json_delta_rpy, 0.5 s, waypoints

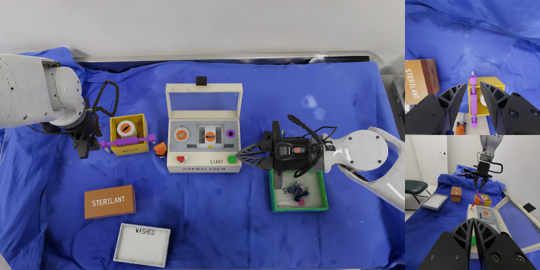R 327 -71 165, 11 92 -38, 98 -3 22, 0. L 396 291 102, 1 -3 -100, 99 11 1, 38. Camera 115 21 825, 37 0 -93, -1 -100 0

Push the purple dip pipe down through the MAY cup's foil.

{"right": {"position": {"x": 0.1, "y": 0.1, "z": 0.1}}, "left": {"position": {"x": 0.6, "y": 1.5, "z": -4.6}, "rotation": {"roll": 0.7, "pitch": 0.0, "yaw": 0.5}, "grip": 0.31}}
